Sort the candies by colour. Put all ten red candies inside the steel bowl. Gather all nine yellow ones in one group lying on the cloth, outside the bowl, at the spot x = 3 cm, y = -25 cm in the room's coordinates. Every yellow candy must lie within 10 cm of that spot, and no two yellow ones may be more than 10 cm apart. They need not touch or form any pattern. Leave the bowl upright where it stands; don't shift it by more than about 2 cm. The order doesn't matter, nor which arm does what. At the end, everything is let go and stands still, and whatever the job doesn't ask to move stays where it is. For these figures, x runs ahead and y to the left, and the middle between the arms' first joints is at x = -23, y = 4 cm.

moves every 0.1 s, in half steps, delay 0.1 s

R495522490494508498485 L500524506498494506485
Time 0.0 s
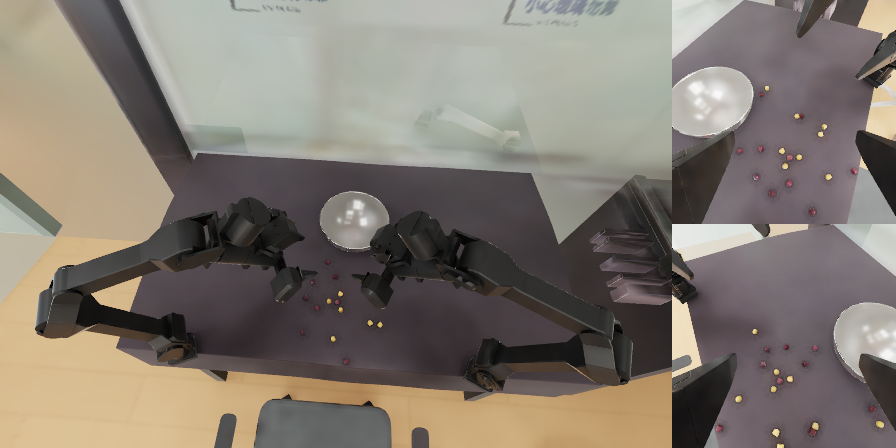C556 R515665335435565540551498586087 L486661335573563526534498406086

R487544481490516493486 L497548512493490510485
R476584462483528489482 L494590524487480519480
R471610452477538484487 L494620530484474525489
R466630442471544482478 L494640536482470529478
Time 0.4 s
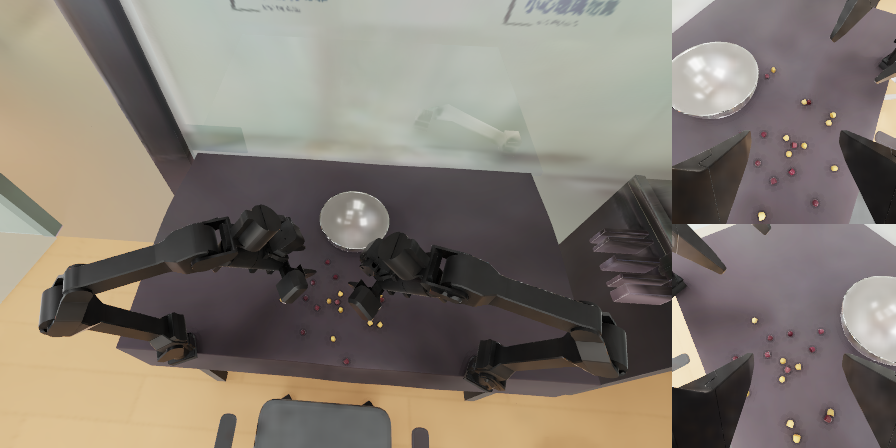C556 R512676329445572542562502578056 L486673337564571528543497410055

R466634440471546482491 L493646538480468529492
R464636439471548482476 L491648538480468531477
R464638439471548480492 L492648536480468531491
R465626448473544482493 L496634534482470529493
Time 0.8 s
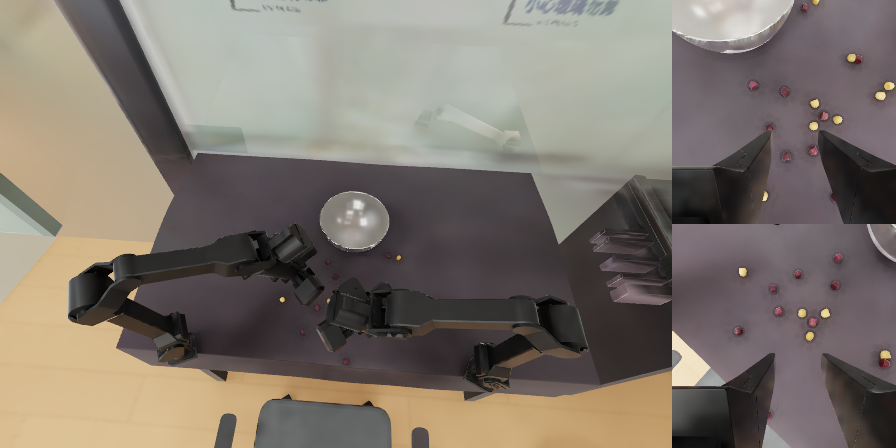C556 R505704317470586541584504553025 L484703344541586529562497422025

R469616454475538484507 L498622532484472525507
R480586473481528489500 L500590524489480517500
R487564487487520491500 L503564516491486511500
R492530497494510496500 L503528508496492506500
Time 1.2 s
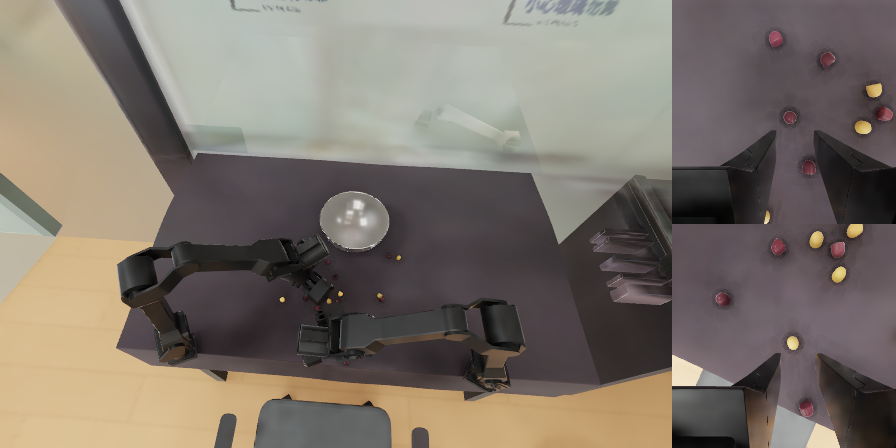C556 R501725309488594533595501531025 L483725350522594526575501434026

R496508500 L502508502
hold
hold
hold
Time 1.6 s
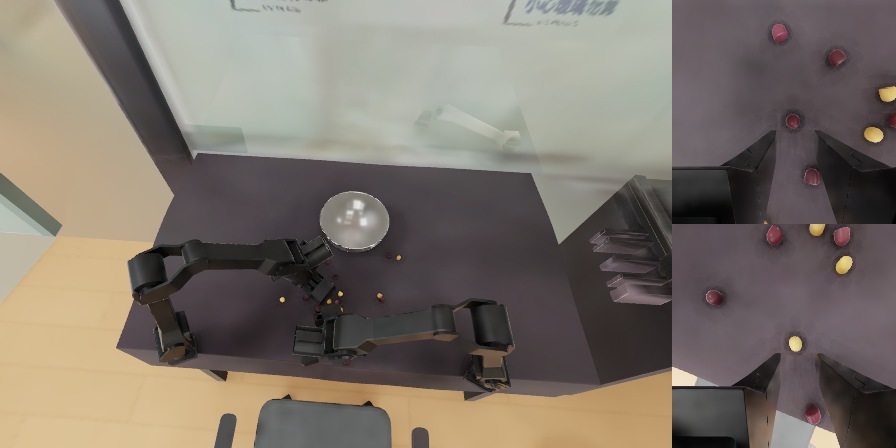C556 R500728309491594532596500528025 L483727350520595525576501435026

R498502500 L502502502
R498504502 L502506502
R500508504 L502508502
R500510504 L502510502
R500508504 L504508502
R500508504 L502510502
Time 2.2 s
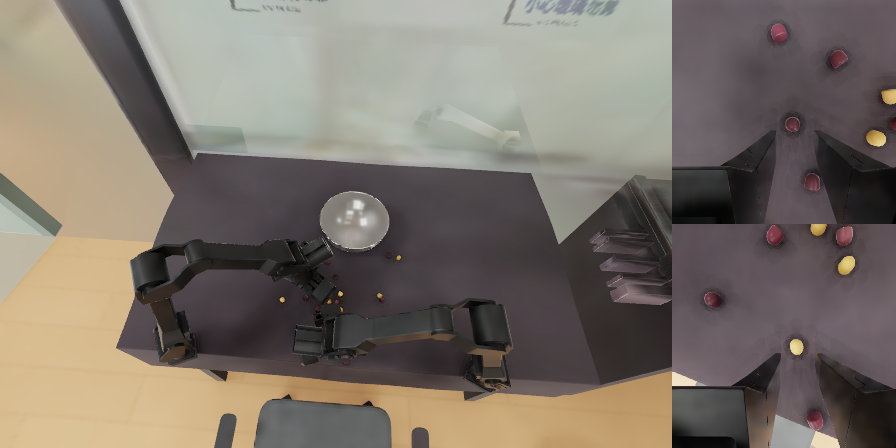C556 R500729310491594532596500528025 L484728351520595525576501435026

R500508504 L502510500
R500510502 L502508502
R502510504 L502508502
R502510502 L502508502
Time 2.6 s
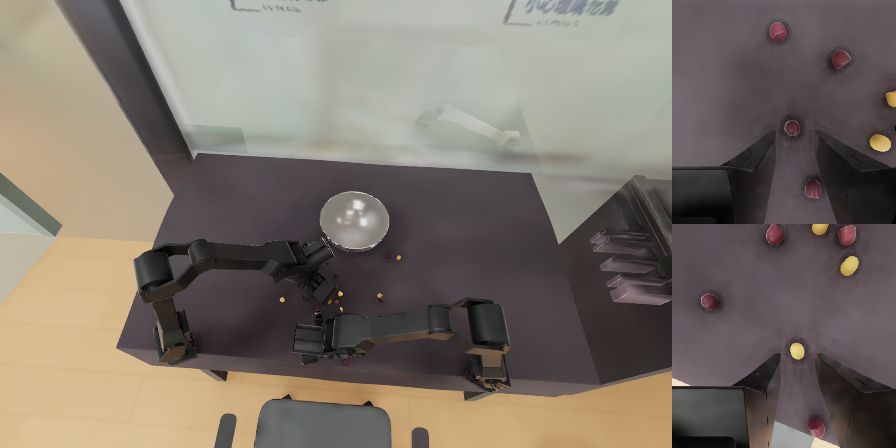C556 R500730311491594532596500528025 L484730351520595525576501435026

R500508504 L502510502
R500508502 L500510502
R500510502 L502508502
R500510502 L502508502
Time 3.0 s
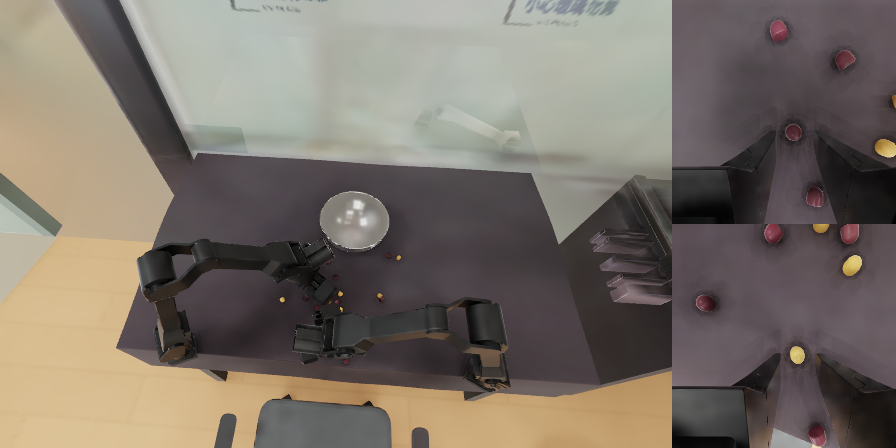C556 R500732311491594532596500528025 L484732352520595525577501436026

R500510504 L502512502
R500508504 L502510502
R500508502 L500508500
R500506500 L500506500
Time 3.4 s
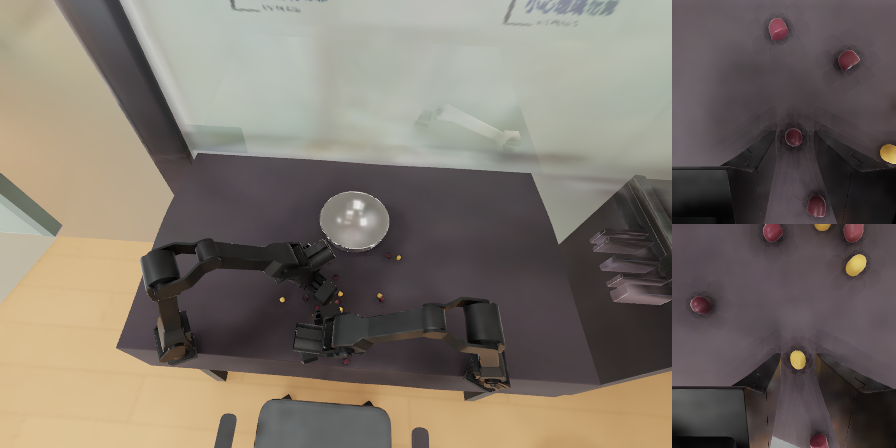C556 R500733312491594532596500528025 L485734352520595525577501436026

R500506498 L500506500
R500506498 L500506500
R500506500 L498508498
R500506500 L500506498
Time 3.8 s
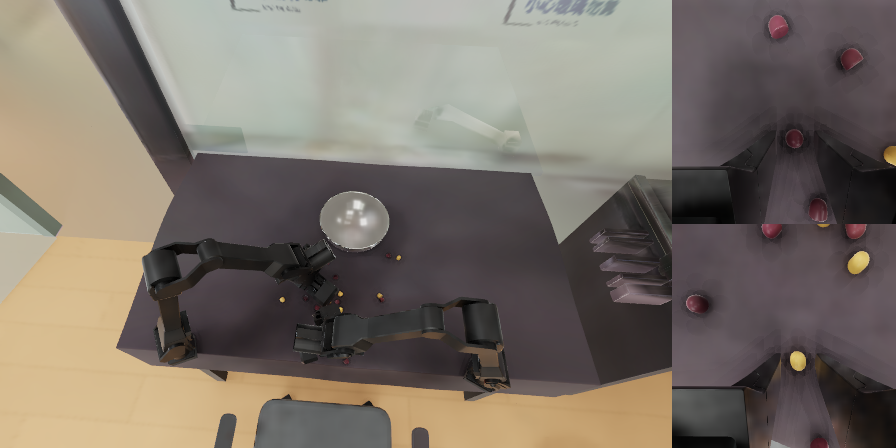C556 R500734312491594532596500528025 L485735352520595525577501436026

R500506500 L500506500
R502506500 L500506500
R500500500 L500500500
R500500500 L500500500
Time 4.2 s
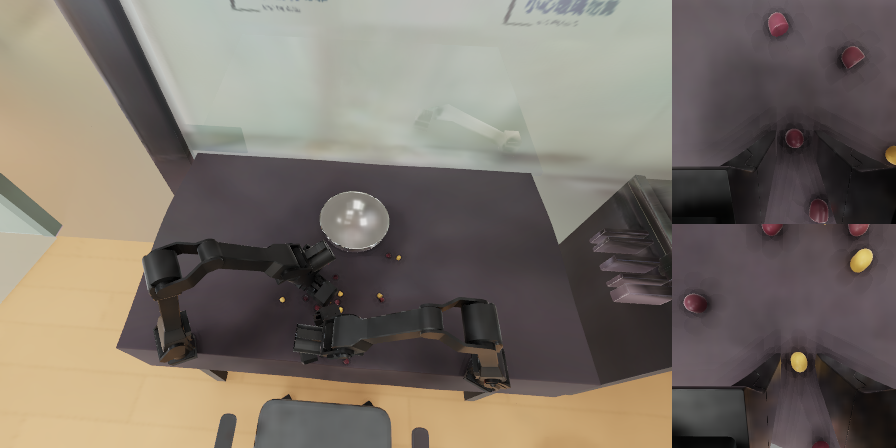C556 R500735312490594532596500528025 L485735352520595525576501436026

hold
hold
hold
hold
R502504500
R502504498
R500500500
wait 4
R500500500500500500484
R500498500500500500484
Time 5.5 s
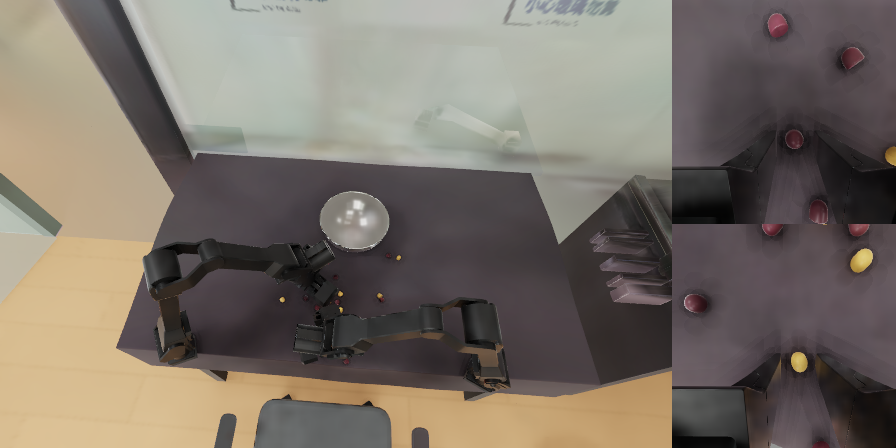C556 R500735312490594532596500528019 L485735352520595525576501436026

R500494498500500500495 L500500500500500500483
R500480498500500502505 L500500500500500498483
R528468508 L496496498498500500494
R551458521498502500500 L496490496
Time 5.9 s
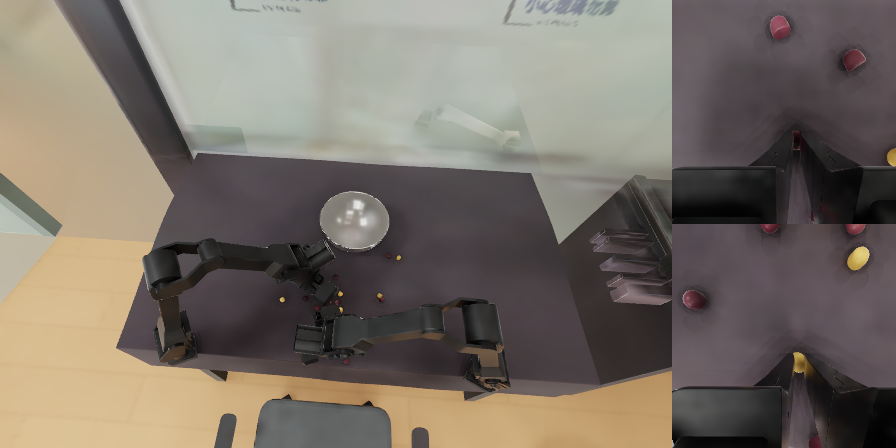C556 R501734311491594532596500528007 L485735353520595526577501436006

R587466548 L496460498500496500500
R610476564 L496432500500492498500
R619484572 L513402521500488498500
R615488574498500500500 L527390544500486500500
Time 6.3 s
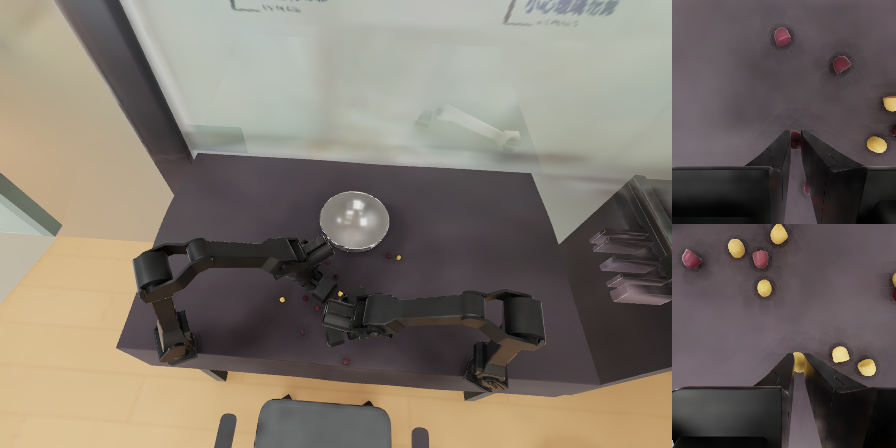C556 R519728321492595531596499527007 L485726352519595525578501438007

R617492576 L542394567500486500500
R617494576498502500500 L549410577500486500500
R617498578 L560438592500484500500
R615500578498500500500 L567462599500484500500
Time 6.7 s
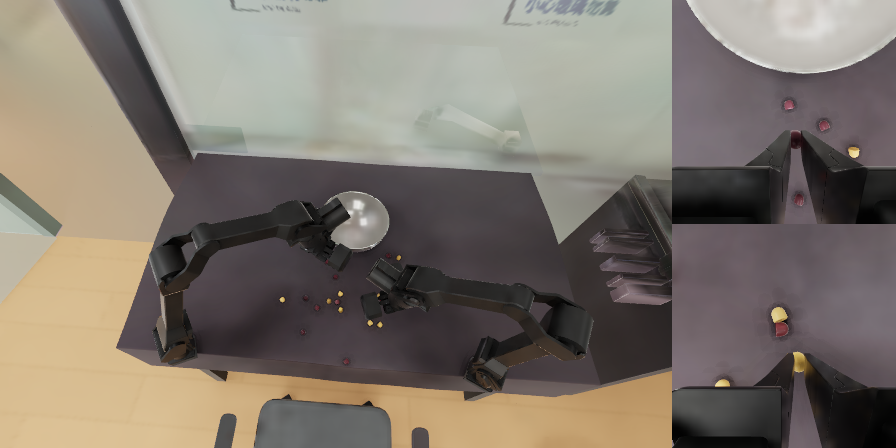C556 R542726336492596529597500526007 L494707366517595527584501446007

R615502578498500498500 L564514597500486500500
R615504580 L558554588500486500500
R609510576 L546582567500486500500
R603514573500500498500 L535586550500488500500
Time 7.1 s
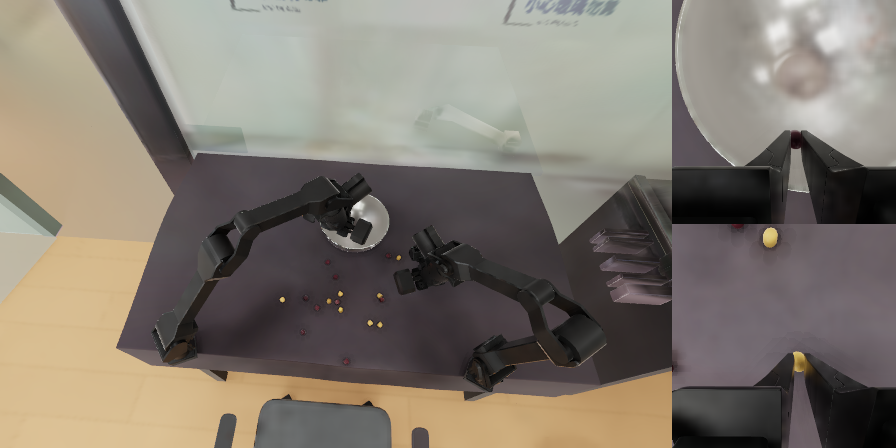C556 R565728352493596527597500525007 L506713384513595527589501455007

R576520561 L522568530500492500500
R555526548 L513548521500494500500
R526526526498500500500 L505518510
R509518515 L502504504
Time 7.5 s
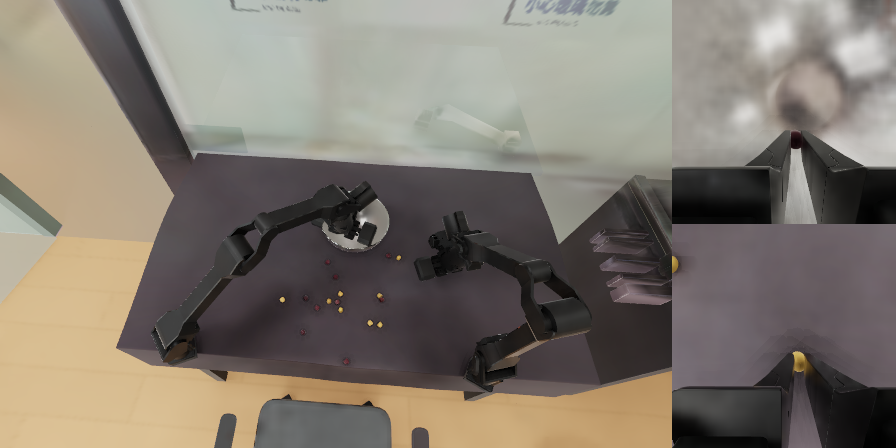C556 R579733363494596526597499526007 L509726390511595528591501459007

R498506506
R500500504
L502496502
R502496502
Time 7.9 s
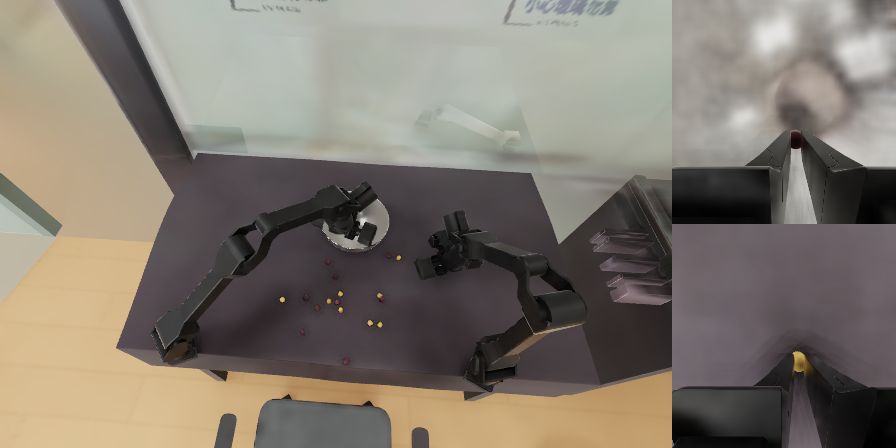C556 R580735364494597525597499526007 L509726390511595528591501460007

R502496502
R500496502
hold
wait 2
R500494500502500500518 L498492498500500500518
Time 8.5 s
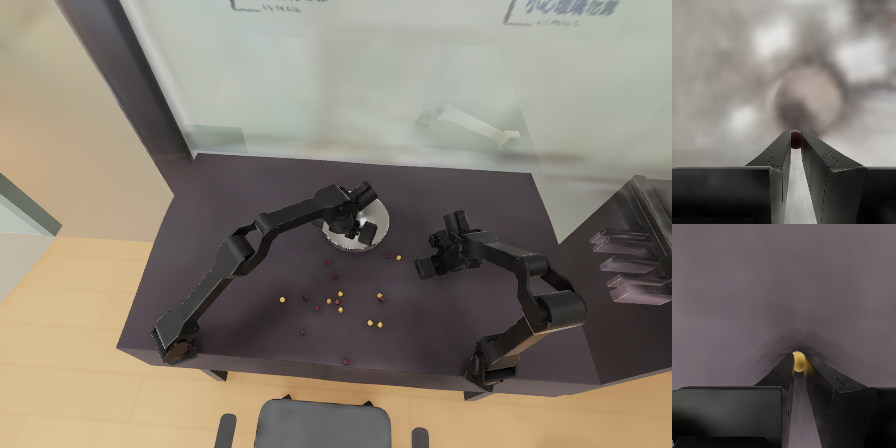C556 R579734364494597525597499526007 L510726390511595528591501460007

R502490496502500500518 L498488496500500500518
R493470482500496500506 L493460483500502498508
R486452469500492500500 L488434471
R456450443502488502500 L476412442500506500500
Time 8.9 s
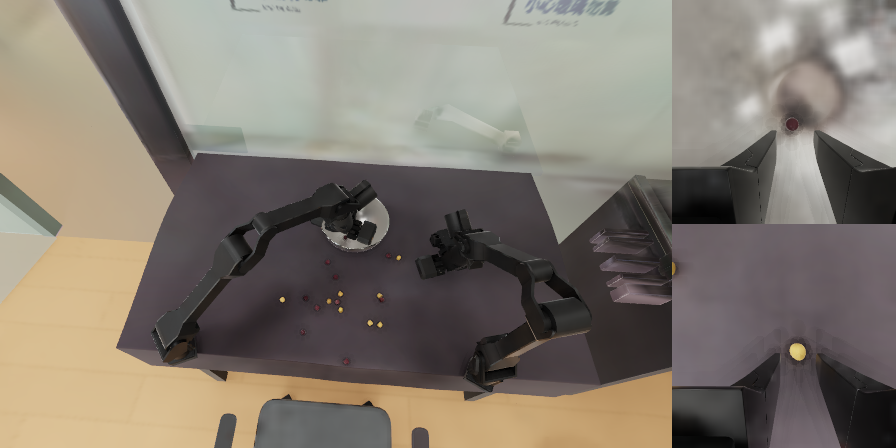C556 R579730362493596526596499527025 L509721388512595528591501459025

R433458423502486502500 L467404420500508500500
R418474412502486502500 L457436393500508500500
R416484414502486502500 L452470378500506500500
R414494414502486502500 L449514372500506500500
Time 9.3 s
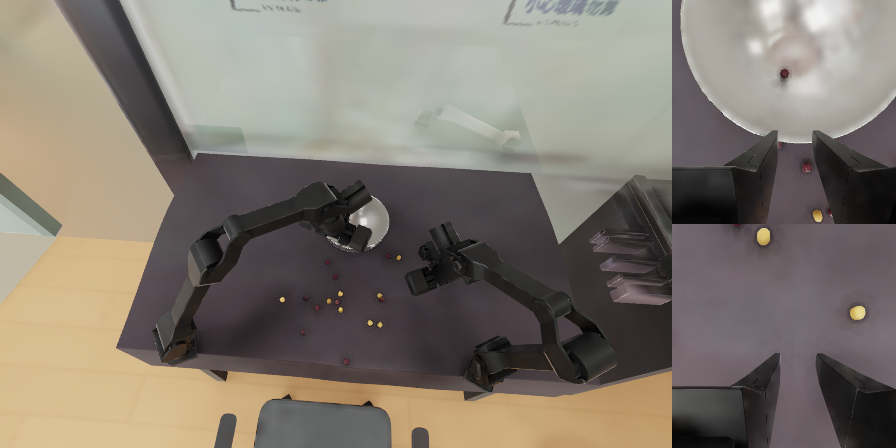C556 R565722347489596527593500537025 L502705371513595528589501455024

R412498414502486502500 L450534374500508500500
R411504416502486502500 L452554380500508500500
R409506418502486502500 L456566385500508500500
R417512426502486502500 L463572401
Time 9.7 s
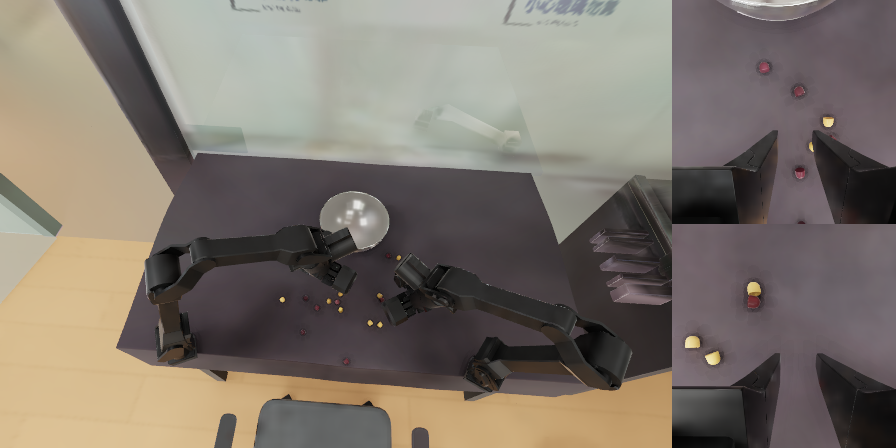C556 R548722330485595528589500546025 L492712346515595527587501450024

R422516435502488502500 L468572414500504498500
R447522458502492500500 L480562446500504498500
R463524477502494500500 L490550473
R486518493 L499524492
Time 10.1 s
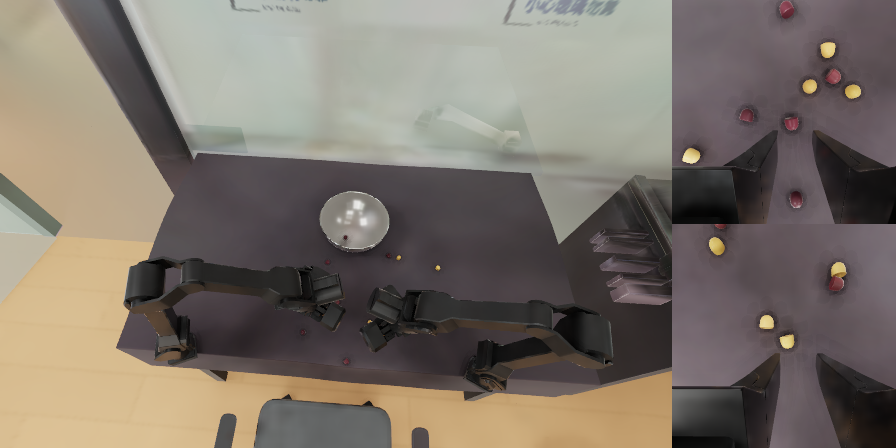C556 R534725319482594528585501552025 L487725331517595527585500448024

R496508498 L498508498
hold
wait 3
R500516504 L502512504502502502500
R497530508 L503526508
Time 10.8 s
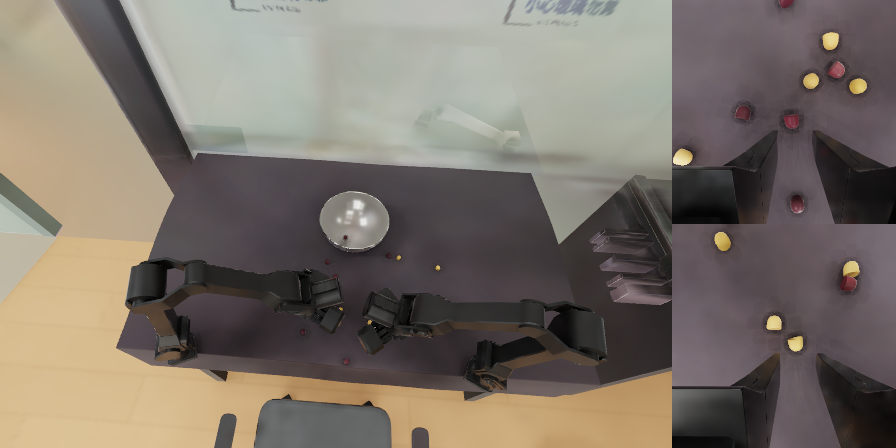C556 R533727319482594528585500553025 L487727331517595527585500447024

R495536510 L505534510
R495536510 L507534511
R495528508 L505526508
R498520506 L502518504
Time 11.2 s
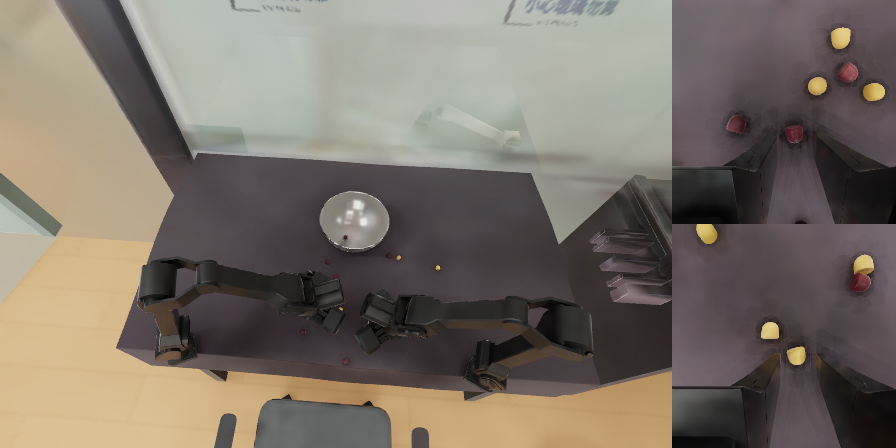C556 R532734321482594528585500553025 L488733333516595528585501447024

R498508502500500500484 L502508502500500500485
R500502500500500498484 L500502500500500500485
R502492498 L498494498500500500494
R502484498 L498490498
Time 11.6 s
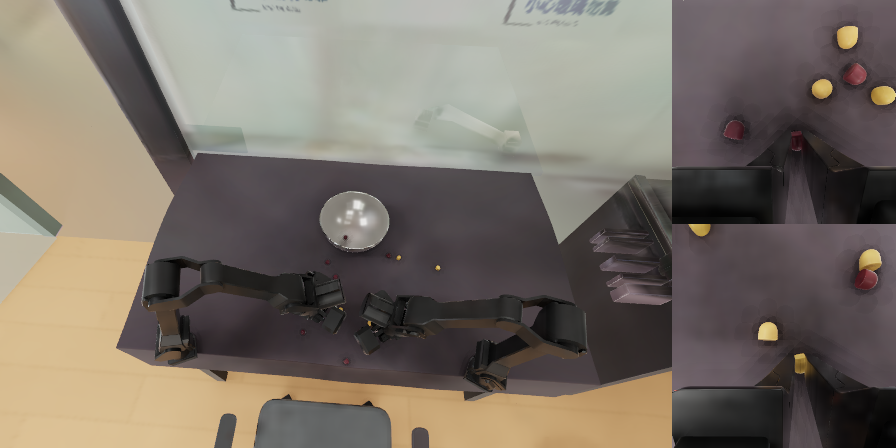C556 R532735321483595528585499553007 L488735333516595528585502447007

R525466516500506500500 L503460508500498498500
R550456531498510500500 L509432521500496498500
R582462568496516500500 L524408554500494498500
R602474591496518498500 L535402581500494500500
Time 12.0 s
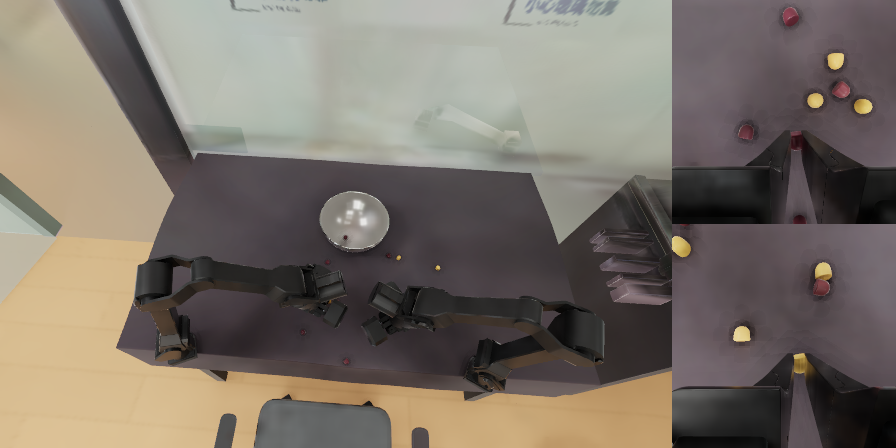C556 R539729326485595528588499548008 L489725336516595528586501449007

R611488606496520498500 L543406601502492500500
R609496608498518498500 L545420605502492500500
R601506607498518498500 L552440616500492500500
R595516603496518498500 L556456624500494500500
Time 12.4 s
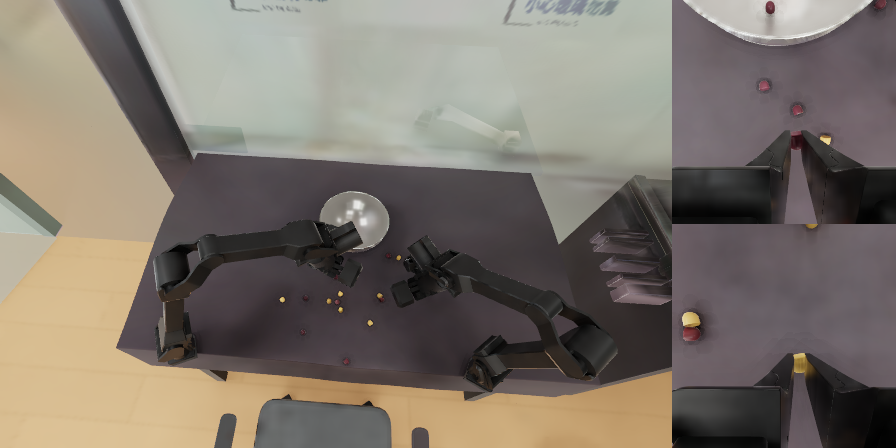C556 R561727346490596527593500536008 L498708356514594530589501454007

R569528581496514498500 L554502622502494500500
R546536561498512500500 L554538616502494498500
R518530533500506500500 L544576587500494500500
R507522515 L532590566500494500500
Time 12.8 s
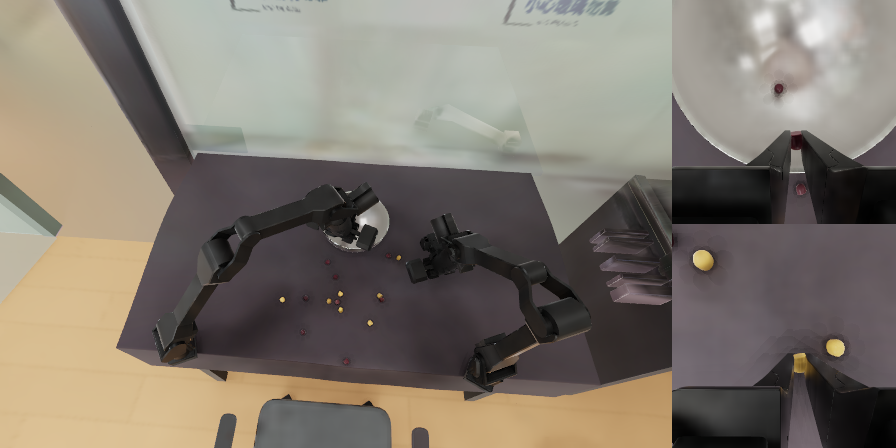C556 R573732361494596526596499526008 L508711379513594531591501458007

R498512504 L519576539
R500504500 L514556525500498498500
L507526511
L502510504
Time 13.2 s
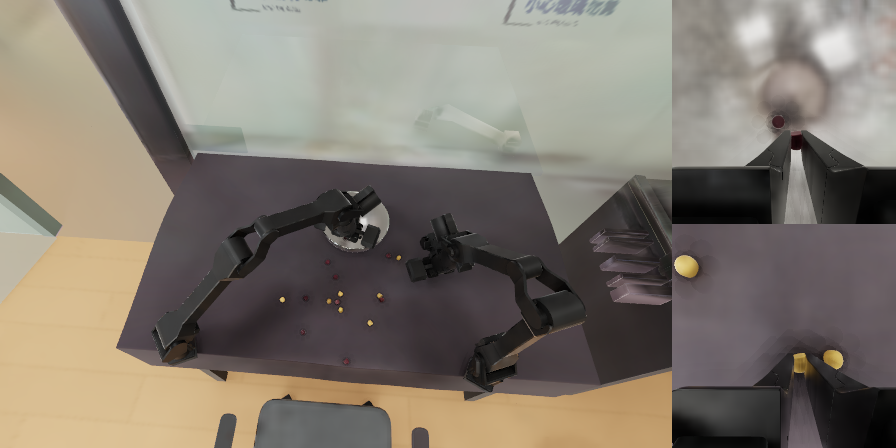C556 R573734362494596526597499526008 L512725387512594531592501460007

L500502500
hold
R500494500500500500517 L498492498500500500518
R502490498500500500517 L496486496500500500518
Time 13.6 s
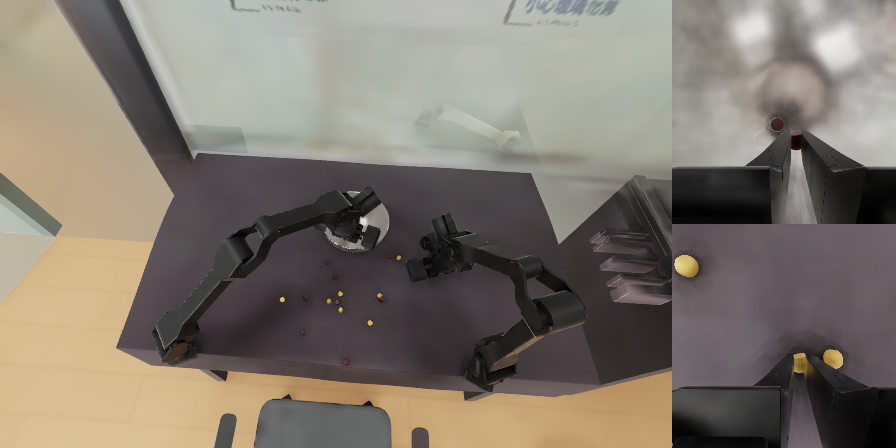C556 R573734362494596526597499526013 L512726387512594531592501460012

R491464485498496500507 L487458485500504500508
R480442473498490500500 L478432476500508500500
R439440454498486500500 L453412451500512502500
R404454439496484500500 L435404427500514502500
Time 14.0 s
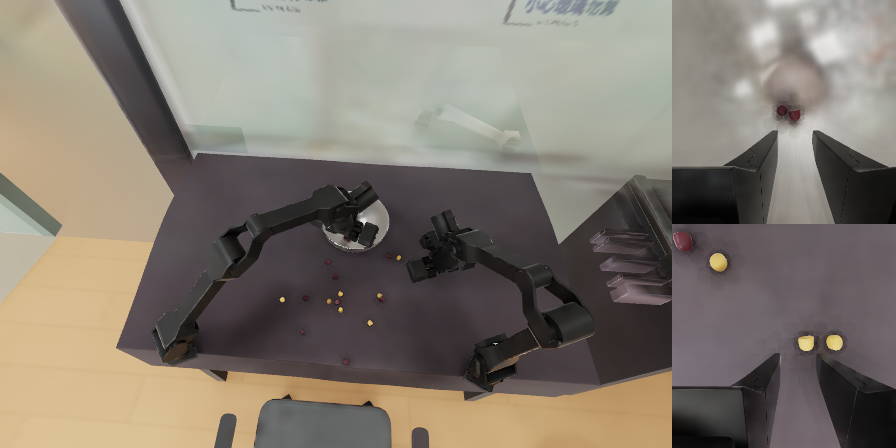C556 R570726358493597524595499531025 L508715383513594530590501457024

R380476436496484500500 L422466411498516502500
R380490440496484500500 L418526406498516500500
R387506448496486498500 L448586442500514502500
R395514455496486498500 L481610481500514500500
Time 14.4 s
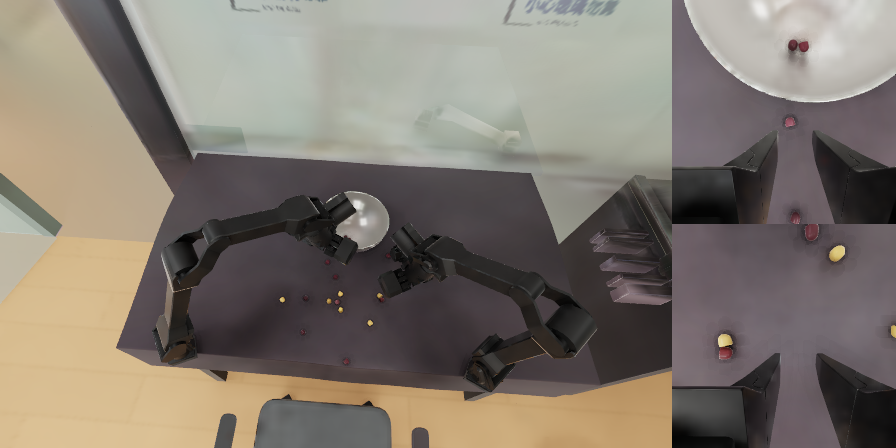C556 R547722346491597521591500541025 L494711367516595528585501448024

R430526471498490500500 L502592506500510500500
R457530487498494500500 L507566511500506500500
R482520497 L509528509
R494506500 L504510504
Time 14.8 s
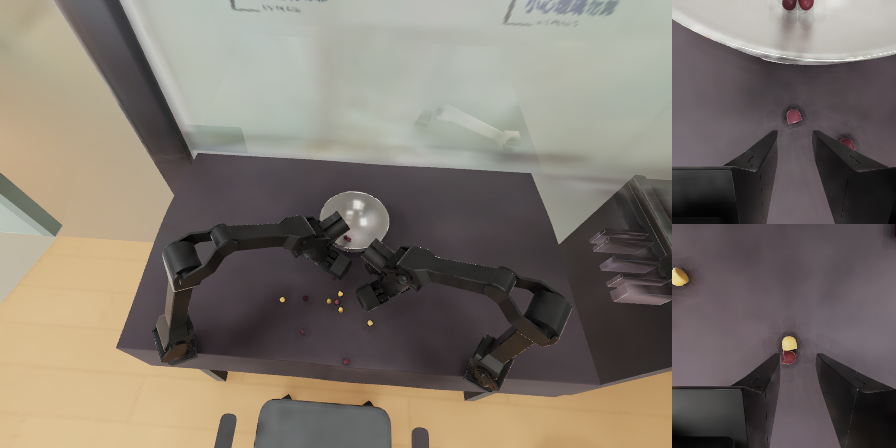C556 R535726341491598519588499547025 L493727367518595527582501442024

hold
hold
hold
hold
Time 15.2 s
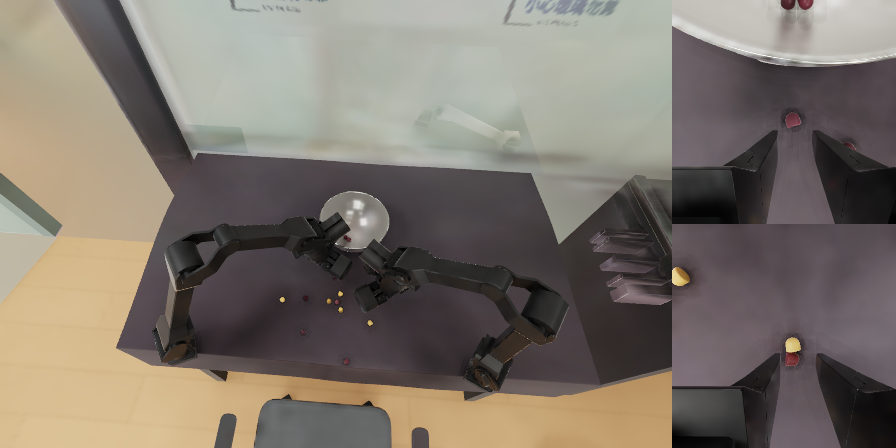C556 R534727341491598519588499547025 L494727367518595527582501442024

R498514502 L502514504
R496526506 L505526508
R498536504 L507534509
R498536506 L505534508
R498528504 L504526506
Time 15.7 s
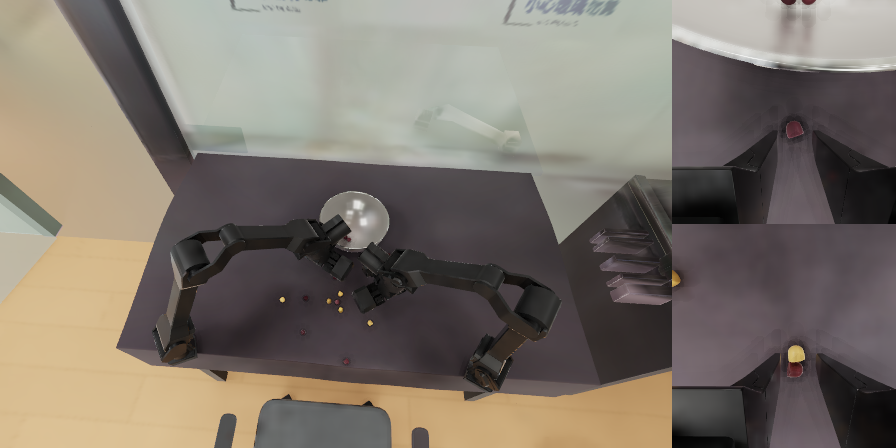C556 R533732342491598519588499547025 L495732368518595527582501442024

R500518502 L504518504
R500508500500498500484 L502508502500502500485
R502504500500498500484 L502502500500502500485
R500494498500500500495 L498496496500500500494
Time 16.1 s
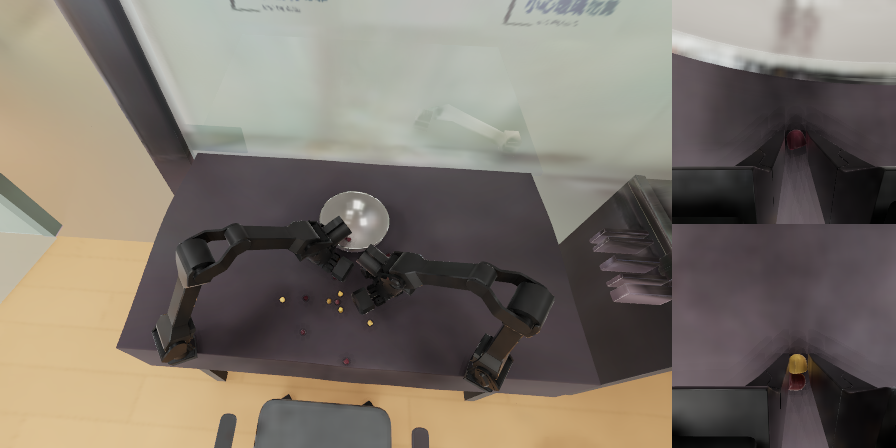C556 R533735342491598519588499547010 L495735369518595527582501442011

R504488496 L496490494
R526468506502506500500 L491458487
R547454513504512502500 L485430481
R588462536504516502500 L487390485
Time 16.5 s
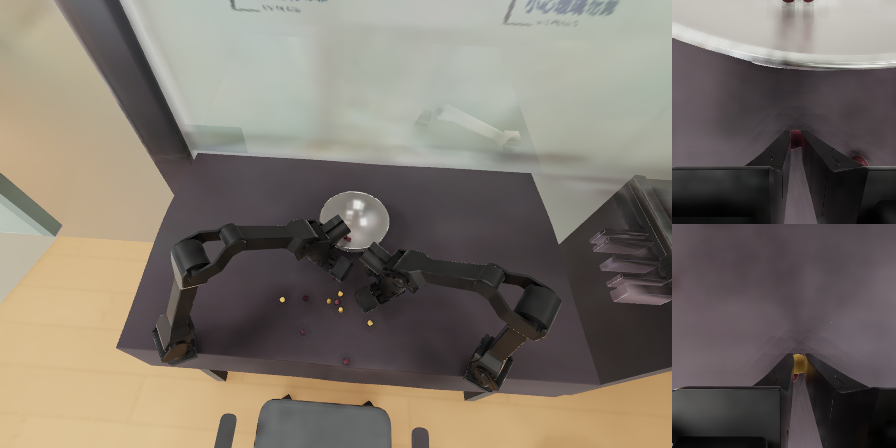C556 R536731343491598520589499545008 L494730368518595527581501442007

R617478552502518500500 L487366491
R624500563504520500500 L515388539502502500500
R614514562504518500500 L542424583
R581532550504514500500 L559490608
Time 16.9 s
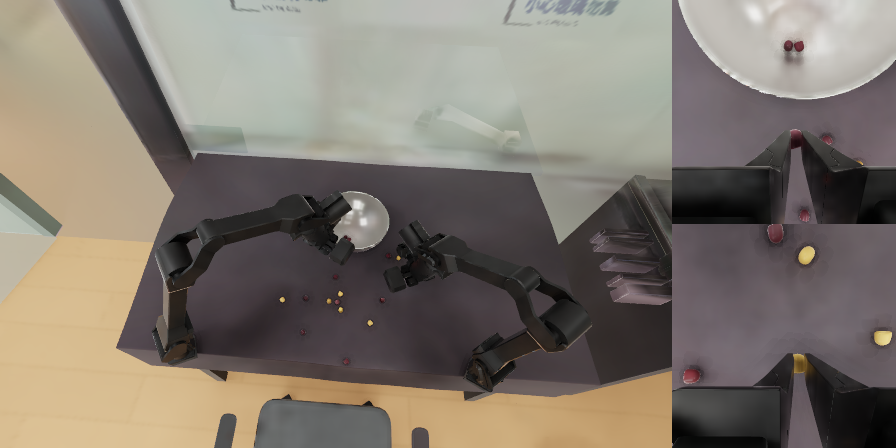C556 R558727354493597524595499532008 L496707371519594527581501442007

R552540538502510500500 L563540610
R523536520500506500500 L554576592500502500500
R507524511500504502500 L541588573
R498512502 L527574544
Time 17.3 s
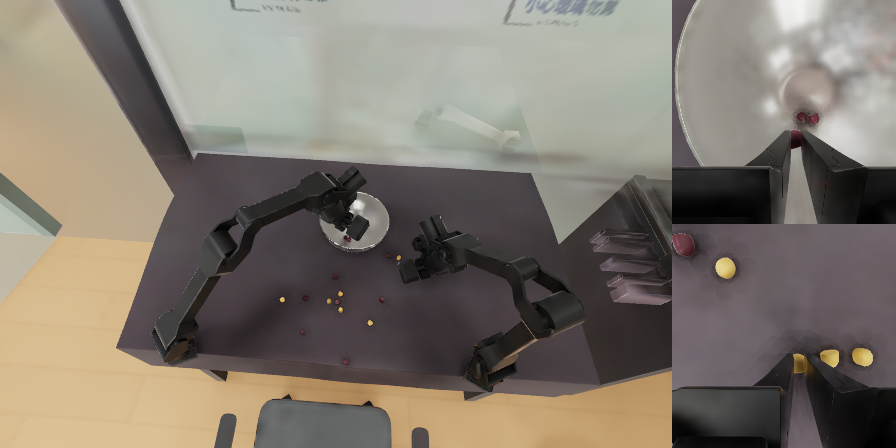C556 R567733361494596526596499526008 L506716391518594527581501441007

R500506498 L516556525
L507526509
L502508504
hold
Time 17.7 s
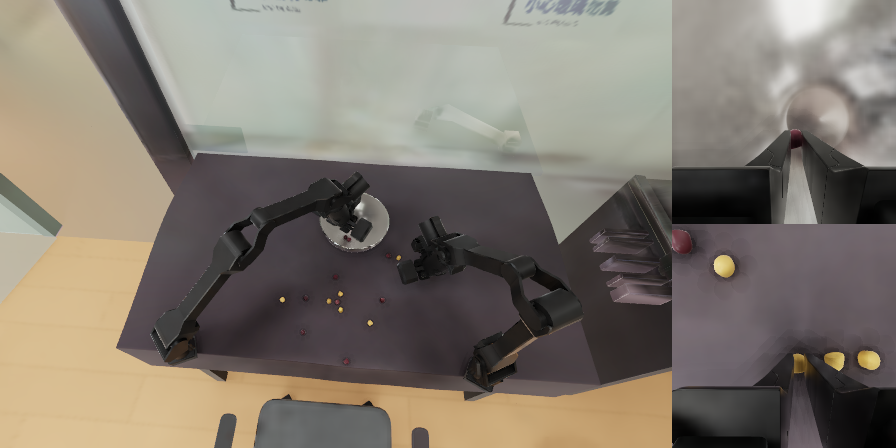C556 R567735361494596526596499526008 L509726396518595527581501441007

hold
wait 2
R500494500500500500517
R500488496500498498517
R493460487500490498508
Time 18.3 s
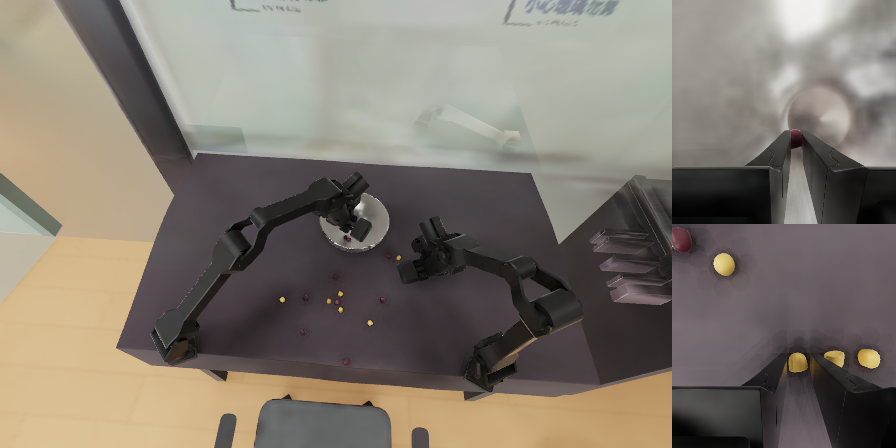C556 R567734360494597525596499526022 L509726396518595527581501441007

R486434477500484500500
R442430464498476500500
R401440453498470500500
R375462451498468498500
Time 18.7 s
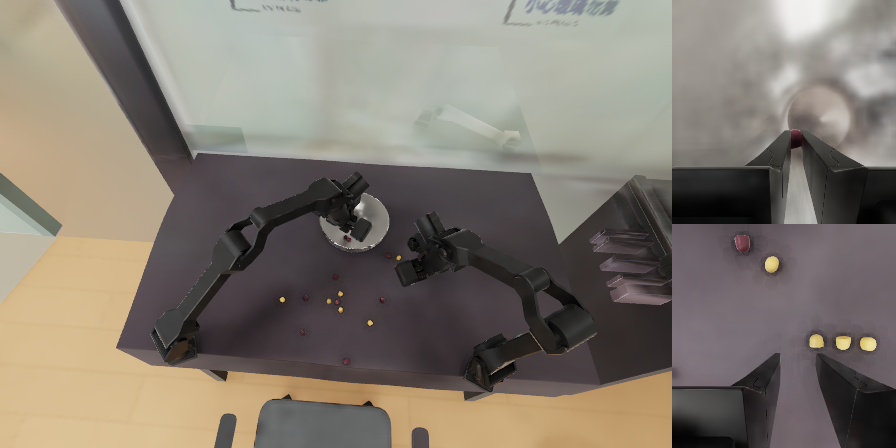C556 R559723355491597523592499539025 L509726396518595527581501441007

R369478455498468498500
R366492459498468500500
R364500461498468500500
R364508463498468500500
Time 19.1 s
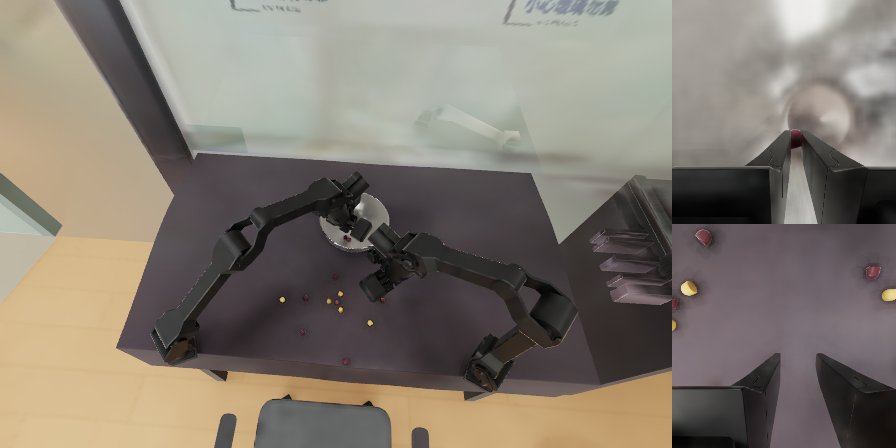C556 R533719346487597520581499559025 L509726396518595527581501441007

R364512465498468498500
R376518470500472498500
R388522472500474500500
R423526483498480500500
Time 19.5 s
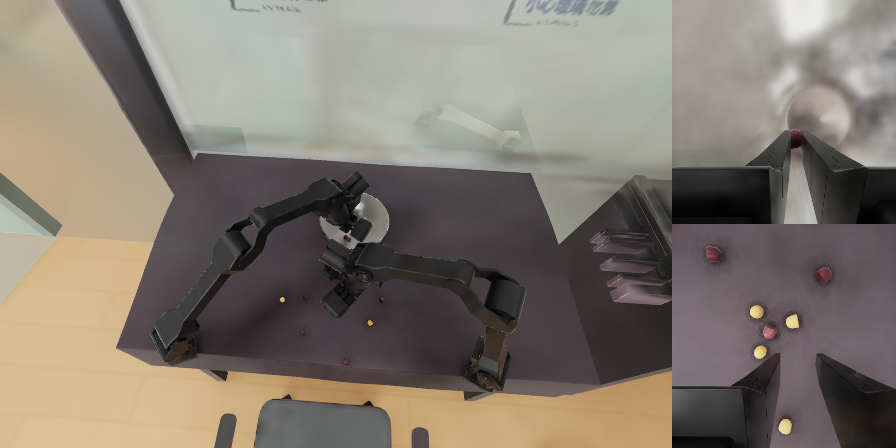C556 R507722339484598515567499574025 L509726396518595527581501441007

R450528493498486500500
R478518499500494500500
R492504499
R500498500
